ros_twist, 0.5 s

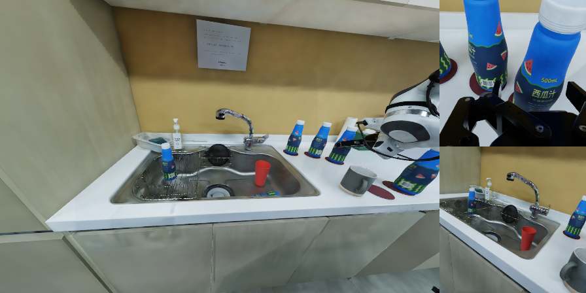R 661 -407 119, 84 -9 -53, -9 -100 3, 87. Camera 122 382 379, 89 -13 -43, -12 -99 5

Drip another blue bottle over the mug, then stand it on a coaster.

twist: {linear: {x: -0.038, y: 0.126, z: 0.003}, angular: {x: 0.01, y: 0.04, z: 0.14}}
gripper: {position: 0.087}
